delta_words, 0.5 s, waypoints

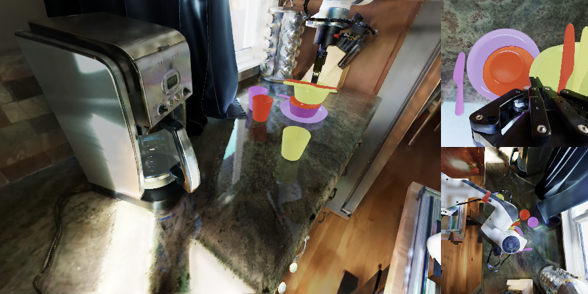R 348 272 765, -8 97 -22, -43 -23 -87, 2. Camera 420, 1 61 79, 100 -2 0

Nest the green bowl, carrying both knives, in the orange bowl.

R right 25 down 20 away 60 tipnear 1 cw 4 tipleft 1 close 1
